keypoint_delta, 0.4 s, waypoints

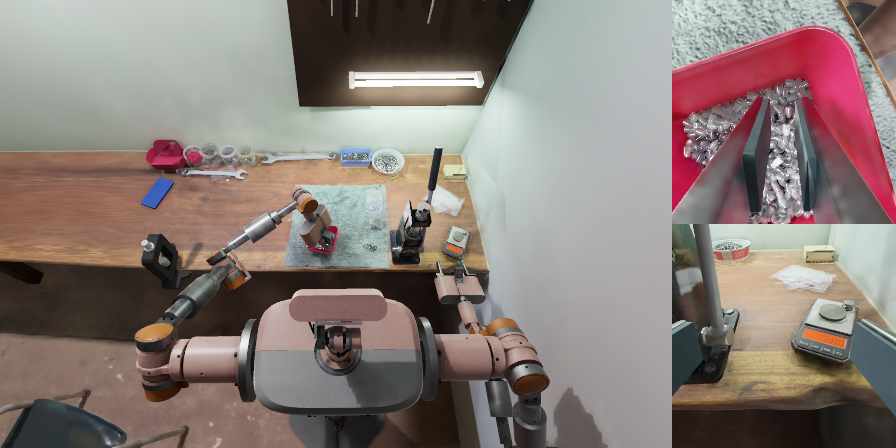R 409 1186 496, -2 35 94, 100 3 1, 78. L -41 1255 614, 30 94 -17, -51 0 -86, 12. Camera 1301, 0 87 49, 100 0 0

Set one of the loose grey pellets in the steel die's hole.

R502499501 L500516497503500504498500497
